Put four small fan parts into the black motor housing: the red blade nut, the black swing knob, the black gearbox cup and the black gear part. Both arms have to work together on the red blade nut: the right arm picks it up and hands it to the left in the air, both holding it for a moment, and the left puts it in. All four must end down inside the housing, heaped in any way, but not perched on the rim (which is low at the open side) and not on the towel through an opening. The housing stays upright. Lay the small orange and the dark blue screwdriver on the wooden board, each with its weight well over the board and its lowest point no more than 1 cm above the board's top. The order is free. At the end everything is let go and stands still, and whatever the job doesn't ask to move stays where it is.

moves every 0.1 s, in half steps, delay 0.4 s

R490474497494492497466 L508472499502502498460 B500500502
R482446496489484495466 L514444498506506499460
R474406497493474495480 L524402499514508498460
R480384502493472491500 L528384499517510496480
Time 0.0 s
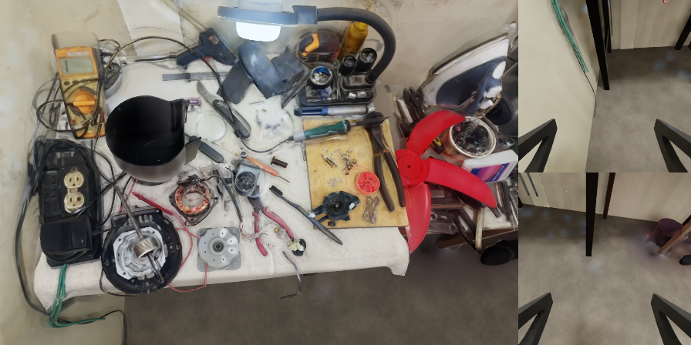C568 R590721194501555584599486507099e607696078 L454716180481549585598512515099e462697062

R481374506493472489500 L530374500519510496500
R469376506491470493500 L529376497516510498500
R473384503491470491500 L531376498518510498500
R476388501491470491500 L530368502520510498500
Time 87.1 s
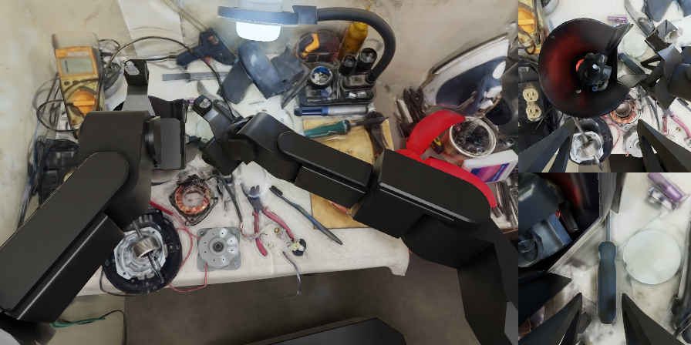C568 R492672326452585520559514579025e586622286 L473629308497593536600501506063e444572221

R502504498500500500488
R504496499500510500490
R508490500498522500490
R509488496500530500490
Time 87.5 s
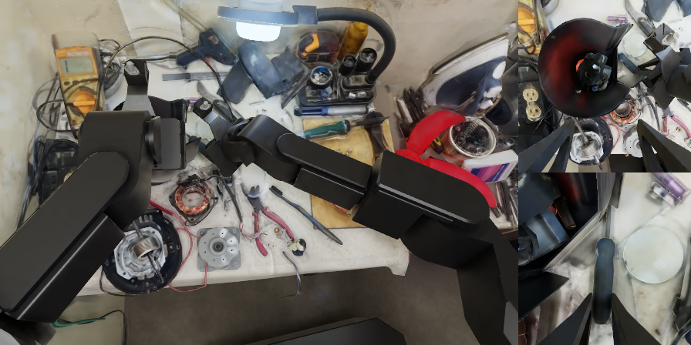C568 R492672326452585521560514579018e586622286 L473629308497593536600501506063e444572221

R510490494502534500490
R503486488500528502490
R497478487500524502490
R500436492502508502490
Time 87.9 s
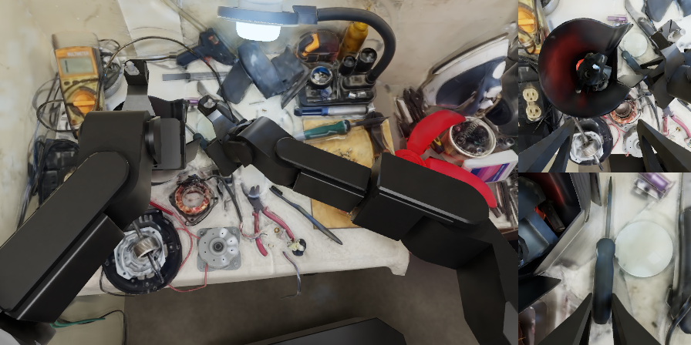C568 R495672327458586528573513567018e586623285 L473629308497593536600501506063e444572221

R500394492502492502490
R518382500505476505490
R540386513508468508490
R547442519505484503490
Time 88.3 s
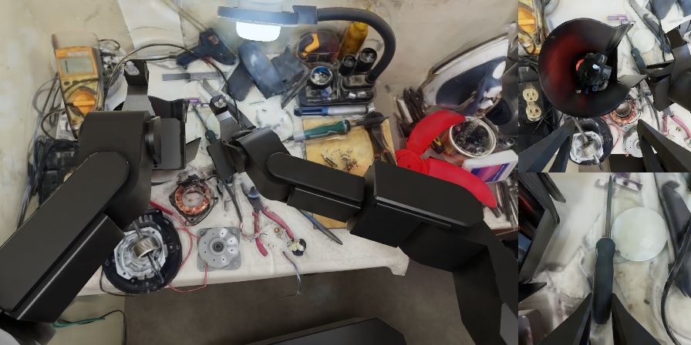C568 R497672324465588533583513554018e586622286 L473629308497593536600501506063e444572220

R523472516
R500480502
R495480497
R495482497e500502500
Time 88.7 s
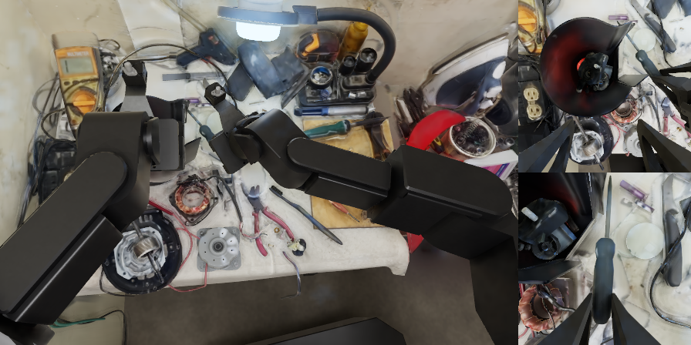C568 R501656325459587528573513567018e592616288 L473629307497593536600501507063e444572220

R495482497e500502500
R493484496
R495494495
R497496497
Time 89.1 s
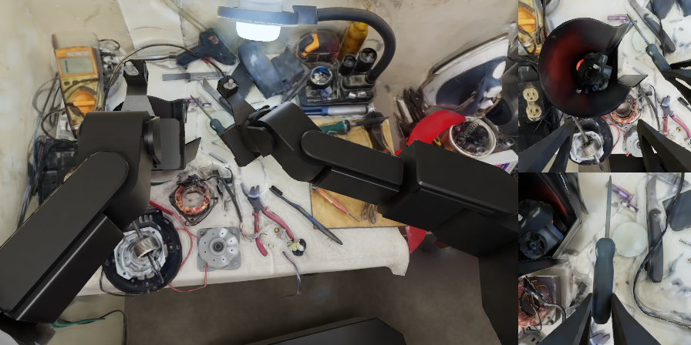C568 R502655325459587528573513567018e595615289 L473629308497593536600501507063e444572220

hold
hold
hold
hold
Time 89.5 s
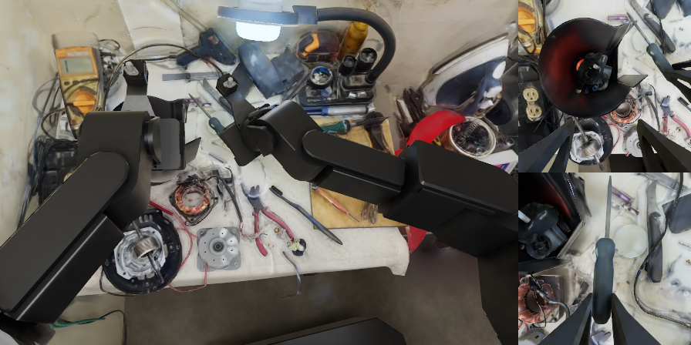C568 R502654325458586529573513567018e595615289 L473629308497593536600501507063e444572220

hold
hold
R530502495
R558504487500498500490
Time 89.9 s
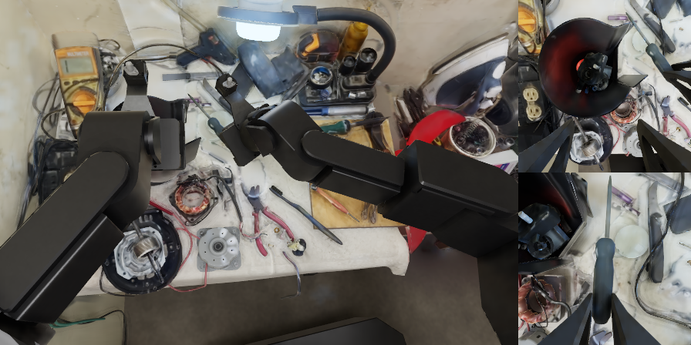C568 R501653325458586529573513567018e596616289 L473629308497593536600501507063e444572220

R555506494
R570510506
R573508496500500500490
R587508489
R566510501
R559508495500498500490
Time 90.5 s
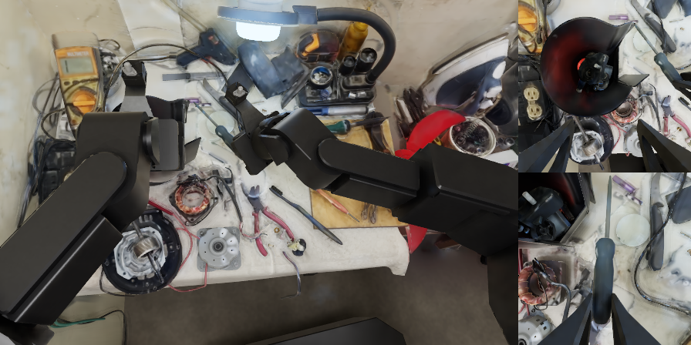C568 R508653321457586527571514569018e604617290 L473629307497593536600501507063e444572220

R568506491
R589508490500498500490
R566510499
R561508496
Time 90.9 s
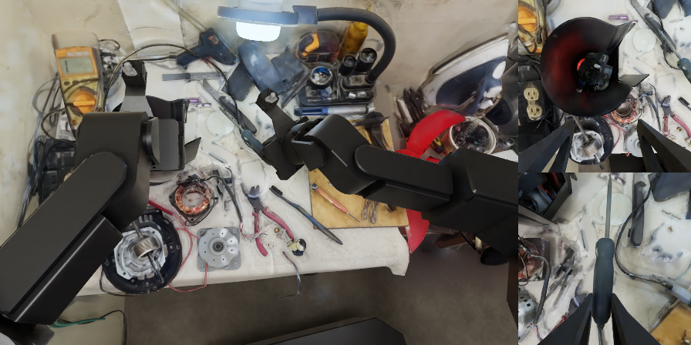C568 R519654318456586526569514571018e616619290 L473629307497593536600501507063e444572220

R568508489499500498490
R586510485498498498490
R566508499
R561508494
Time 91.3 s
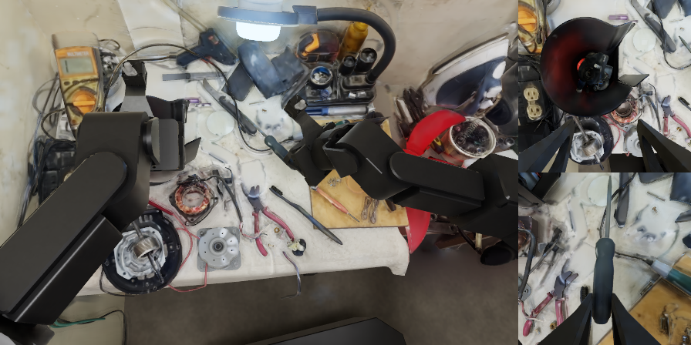C568 R530655317455585526568513572018e628621288 L473629307497593536600501507063e444572220

R569508487498498500490
R588510485
R567510501
R559510493500500500490
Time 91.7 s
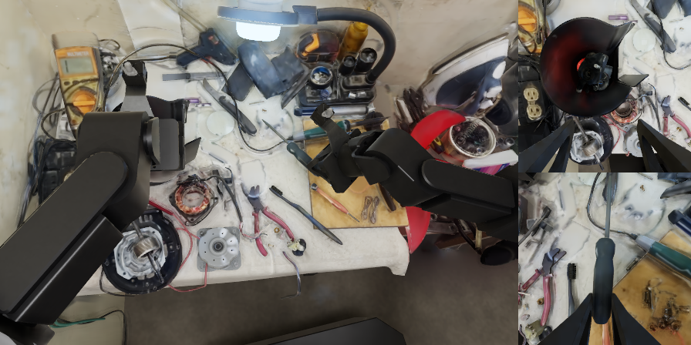C568 R541656314455586525567513573018e639621285 L473629308497593536600501507063e444572220

R567512487
R583518488
R568528497499504498490
R540530495
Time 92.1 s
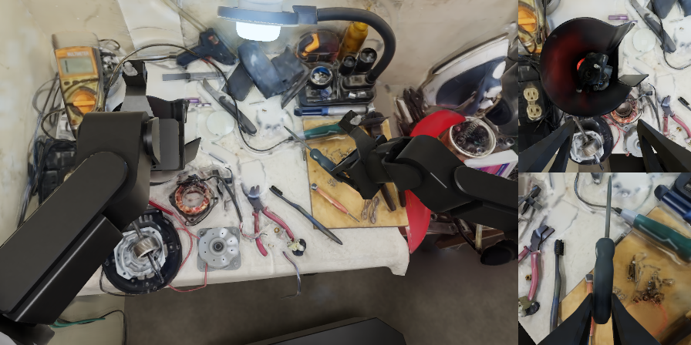C568 R552657311454586524564514575018e650622281 L473629308497593536600501507063e444572220

R530534495
R527524498
R524524501
R518522504
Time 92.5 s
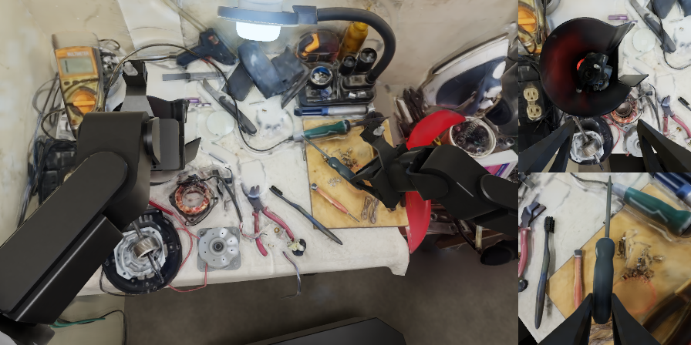C568 R562660310454586523564514576018e658623277 L473629307497593536600501507063e444572220

R518526502
R519526504
R521526507
R521526507
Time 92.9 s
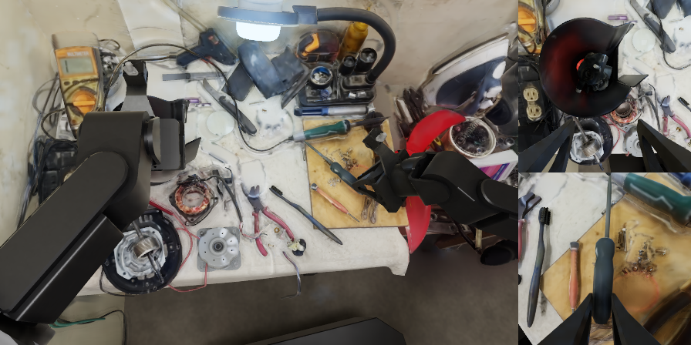C568 R564664308453585523563515576018e660625275 L473629308497593536600501507063e444572220

R521526507
R522522509499504496514
R522516509499504496514
R522512511498506498512
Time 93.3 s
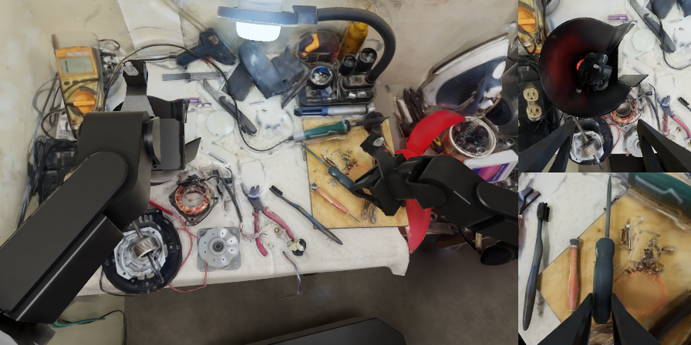C568 R563666308452585522563515576018e660626275 L473629308497593536600501507063e444572220

R522512511498506498500
R522512511499506496500
R522512511499506496500
R517510508
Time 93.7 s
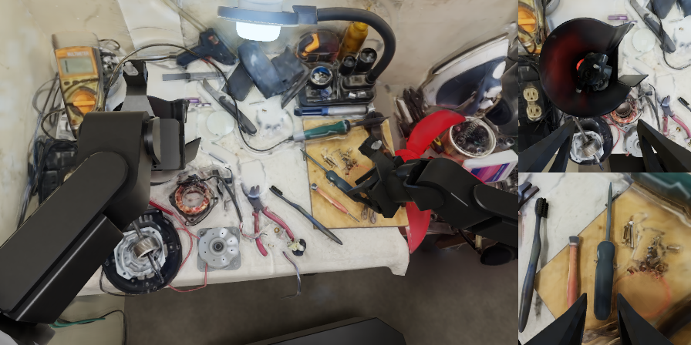C568 R563667307452585522562515577031e661627275 L473629308497593536600501507063e444572220

R509506504
R504504501
hold
hold
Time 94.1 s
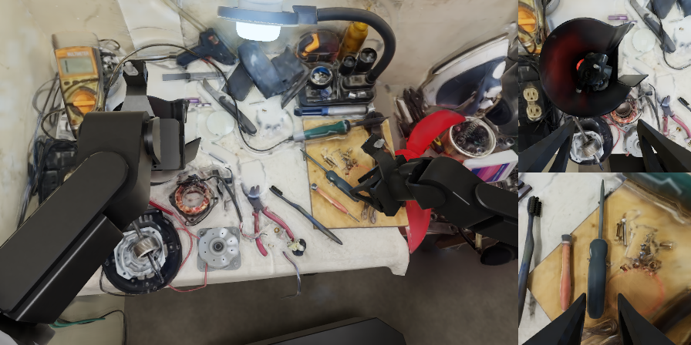C568 R565668309453585523564515576031e661627274 L473629308497593536600501507063e444572220

hold
R504476499
R509452496
R512418491
R510390482505498505500
R511384470507496506538
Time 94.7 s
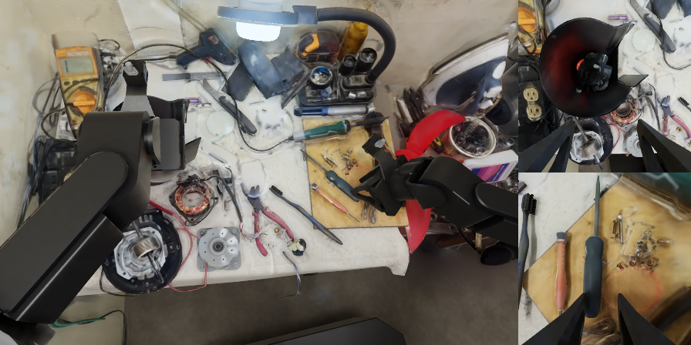C568 R566669309455586522565515575031e662626274 L473629308497593536600501507063e444572220

R516394458507496504538
R516402450505494503524
R514402450505494503505
R505434470507496504500
